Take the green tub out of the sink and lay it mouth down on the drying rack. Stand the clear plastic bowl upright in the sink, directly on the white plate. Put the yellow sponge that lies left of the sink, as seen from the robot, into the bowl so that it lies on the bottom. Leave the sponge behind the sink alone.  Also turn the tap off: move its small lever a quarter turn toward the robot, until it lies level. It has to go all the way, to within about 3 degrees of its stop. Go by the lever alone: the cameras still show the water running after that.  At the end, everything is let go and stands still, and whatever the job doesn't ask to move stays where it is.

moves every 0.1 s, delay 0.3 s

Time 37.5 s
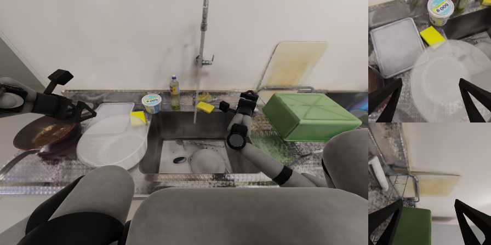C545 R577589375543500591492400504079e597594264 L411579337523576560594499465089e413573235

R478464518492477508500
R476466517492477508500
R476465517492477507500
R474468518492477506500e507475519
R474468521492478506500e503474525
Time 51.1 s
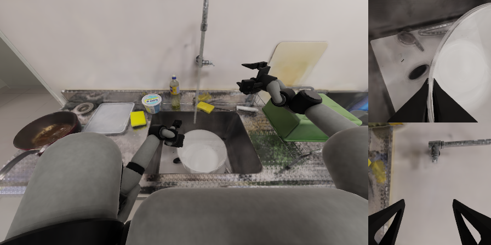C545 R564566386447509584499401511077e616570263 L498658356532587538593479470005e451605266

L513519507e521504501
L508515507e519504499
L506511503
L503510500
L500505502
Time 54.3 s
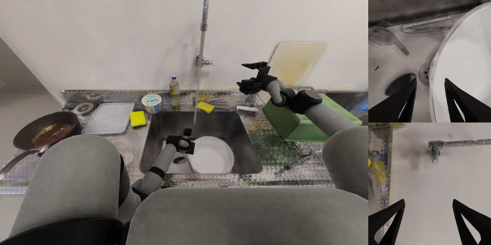C545 R564566386447509584500401511077e616570263 L511675357533586538593478470043e465609267

L469467495
L463464499502499501540
L466461501504497503540
L471457503505495505532
L473456504506494506513
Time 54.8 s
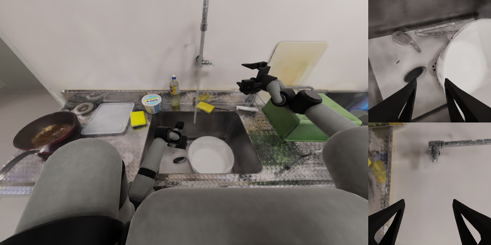C545 R564566386447509584500401511077e616570263 L497658356532586540593479471050e461610263

L476454506508492506505
L478453507509491506500e518503502
L474459509507489506500
L469463511506488504500
L462471514505486502500
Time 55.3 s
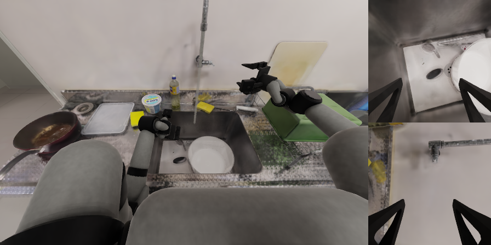C545 R564566386447509584500401511077e616570263 L481636359516584552598493481088e460610262

L457475516505484501500
L455481517503484501500
L455484518502484500500
L455489522498486499500
L458492526495488498500
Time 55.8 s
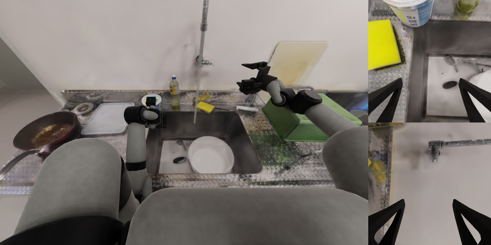C545 R564566386447509584500401511077e616570263 L461621365496579562600500506088e464609267

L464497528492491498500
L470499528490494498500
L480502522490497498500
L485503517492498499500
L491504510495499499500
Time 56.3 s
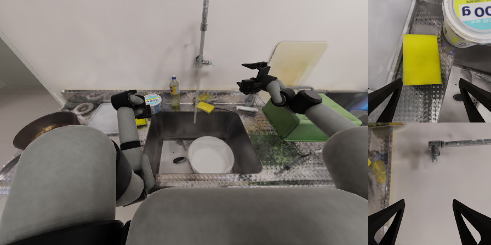C545 R564566386447509584500401511077e616570263 L439621376484584552596500529088e464601281

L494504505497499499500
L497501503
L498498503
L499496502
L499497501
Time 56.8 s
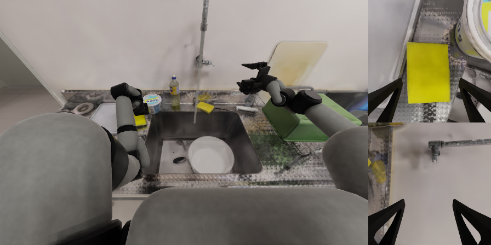C545 R564566386447509584500401511077e616570263 L434625381485590541595502531088e461592291

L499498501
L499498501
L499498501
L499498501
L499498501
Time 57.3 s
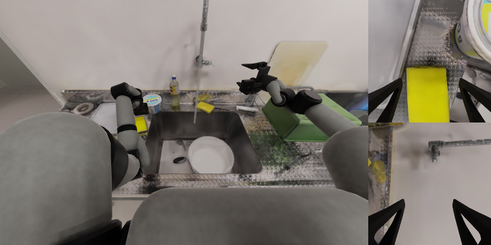C545 R564566386447509584500401511077e616570263 L434625381485590541595502531088e461592291

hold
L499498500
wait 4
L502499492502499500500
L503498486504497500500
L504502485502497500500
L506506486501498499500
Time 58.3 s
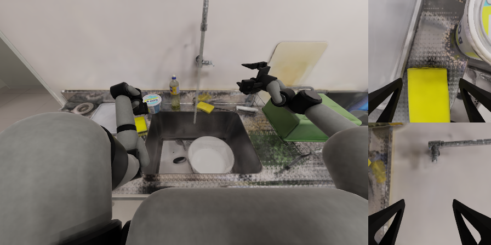C545 R564566386447509584500401511077e616570263 L433624382485589542595501532088e461592290

L504504488501498499500
L503504489500498500500
L503504490500498500500
L503502493
L502504496
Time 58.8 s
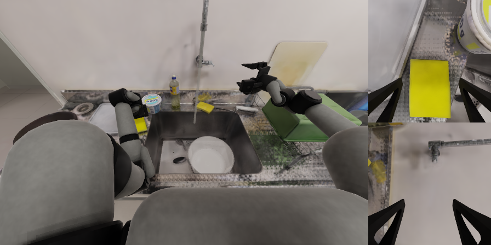C545 R564566386447509584500401511077e616570263 L434624376483586547593499536088e465598285

L501506497
L500507498
L500505498
L501502499
hold
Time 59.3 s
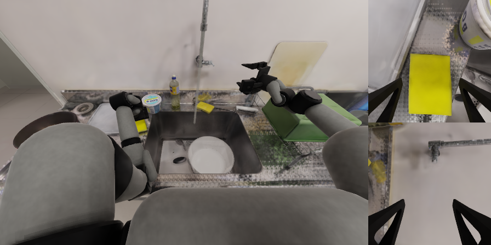C545 R564566386447509584500401511077e616570263 L435626374483586547593499537088e466600283

hold
L502504498
L503508497
L503512497
L502512498499499500500e509502497
L502510499e511501499
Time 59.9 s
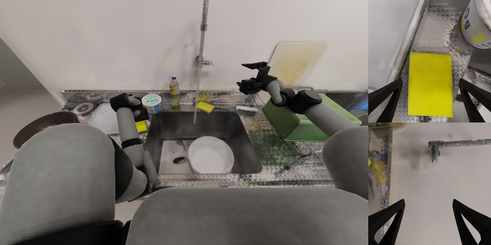C545 R564566386447509584500401511077e616570263 L435628374482586547593499537088e467601282

L505508500
L505507500
L503508500
L503509500
L503508500e509501499
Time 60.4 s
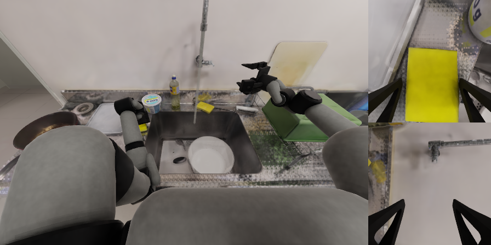C545 R564566386447509584500401511077e616570263 L434633373481587546592500538088e469602281

L503505500e510500500
L505502500
L505499501
L503499500500500500477
L503499500500500500477
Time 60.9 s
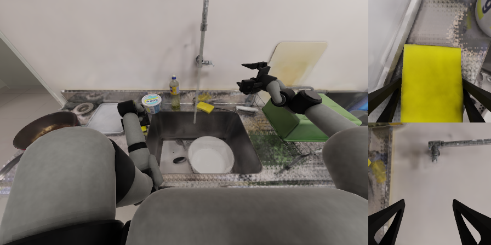C545 R564566386447509584500401511077e616570263 L434636373481587546592500538088e471603281

L503499501500500500488
L501499500500500500495
L501499500500500500495
L500499500500500500495
L500499500500500500505
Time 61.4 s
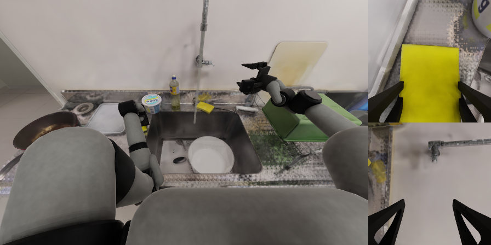C545 R564566386447509584500401511077e616570263 L435636373482587546592499538071e471603280

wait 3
L501487498503503501500
L502476495506506501500
L504473491507510501500
L507476486506512502500
L513486482504516501500
L517494481503519501500
L518500479502519501500
L520500479502519501500
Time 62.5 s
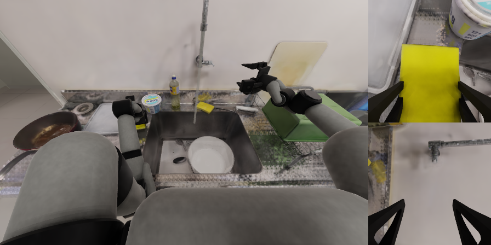C545 R564566386447509584500401511077e616570263 L439625370487580558597498524071e464607272

L527501478501520501500
L534504477499520501500
L542507475497520501500
L546508474496519501500
L549509474496519501500
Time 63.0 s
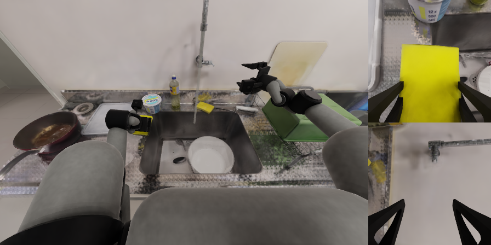C545 R564566386447509584500401511077e616570263 L451624359507578562600499490071e449608257

L548510474495519501500e476486495
L547512478495518502500e477484504
L544514483495517505500
L544518489495515505500
L544520493496514505500
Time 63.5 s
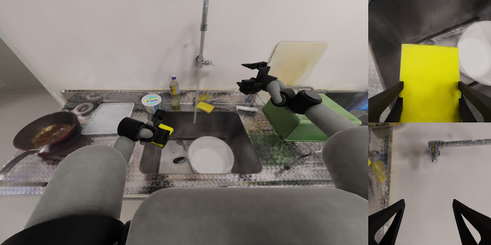C545 R564566386447509584500401511077e616570263 L477629346526582551590498457071e441605252

L543521496496513506500
L545520497496513506500
L544521502497510505500e518492535
L544523505497508505500e525494533
L544526505496507505500
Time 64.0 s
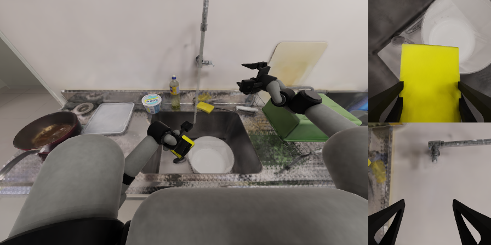C545 R564566386447509584500401511077e616570263 L502641338531589532574498433071e441600262

L547526507497506504500
L544529509497505504500
L543531508497504503500
L535536511498503502500
L529540512
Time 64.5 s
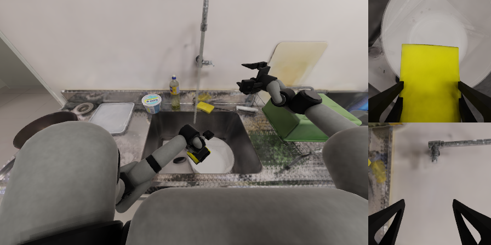C545 R564566386447509584500401511077e616570263 L524657338526594521565499424071e455599276

L518543513
L513544512
L509537509
L507529507
L505521504
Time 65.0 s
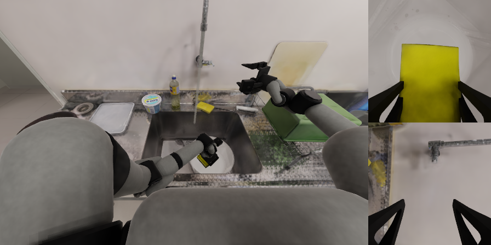C545 R564566386447509584500401511077e616570263 L538680343524595518562499422071e474597284

L504517501
L502513501
L503510499
L503504499
L502500499
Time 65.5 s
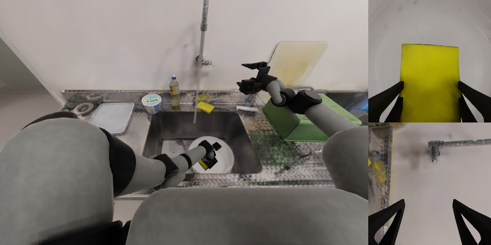C545 R564566386447509584500401511077e616570263 L539694346523595519562500422071e485595288

hold
hold
hold
hold
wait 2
L500500499499500500519
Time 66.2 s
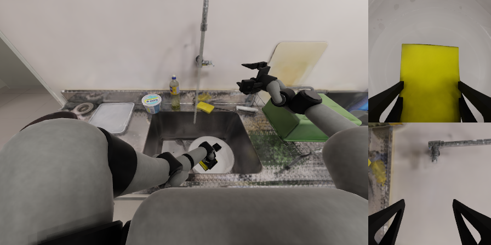C545 R564566386447509584500401510077e616570263 L540696346524595519562500422071e488594288

L500499500500500500519
L500499501500500500513
hold
hold
hold
